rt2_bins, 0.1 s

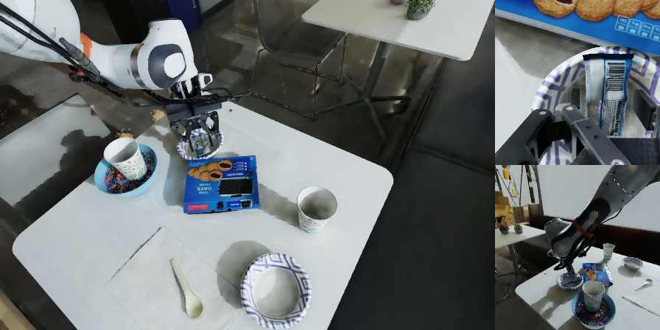R 659 81 38, -18 -21 -96, -77 64 0, 57. Camera 314 -356 638, 47 37 -80, 54 -84 -6

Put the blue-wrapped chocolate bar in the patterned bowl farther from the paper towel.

0 128 128 145 128 128 128 37
